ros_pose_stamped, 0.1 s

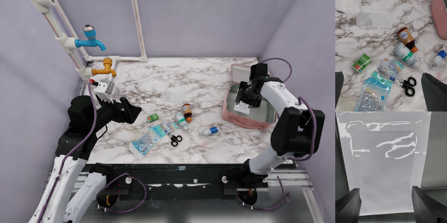R 355 -351 100, 37 -14 -92, -33 -94 1, 58. L 237 188 274, 79 -54 -29, -42 -83 37, 89. Camera -110 44 852, 49 -1 -87, -1 -100 0
right_pose: {position: {x: 0.3549, y: -0.3514, z: 0.0996}, orientation: {x: 0.965, y: -0.164, z: 0.200, w: 0.041}}
right_gripper: {position: 0.0575}
left_pose: {position: {x: 0.2369, y: 0.1883, z: 0.2740}, orientation: {x: 0.800, y: -0.080, z: 0.522, w: 0.284}}
left_gripper: {position: 0.0892}

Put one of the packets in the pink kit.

right_pose: {position: {x: 0.3626, y: -0.3474, z: 0.0411}, orientation: {x: 0.965, y: -0.150, z: 0.212, w: 0.030}}
right_gripper: {position: 0.0325}
left_pose: {position: {x: 0.2370, y: 0.1883, z: 0.2741}, orientation: {x: 0.800, y: -0.080, z: 0.522, w: 0.284}}
